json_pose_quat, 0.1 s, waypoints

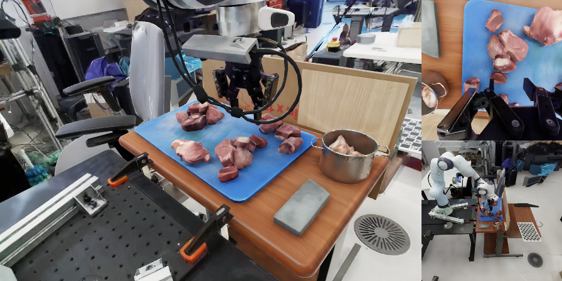R 538 -17 102, 0 0 -100, -14 99 0, 55. Camera 169 -349 358, 52 66 -54, 73 -67 -11
{"arm": {"position": [0.538, -0.017, 0.102], "rotation": [0.002, 0.071, -0.997, -0.001], "gripper": 0.055}}

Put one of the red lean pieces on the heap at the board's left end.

{"arm": {"position": [0.525, -0.021, 0.079], "rotation": [0.002, 0.027, -1.000, -0.001], "gripper": 0.075}}
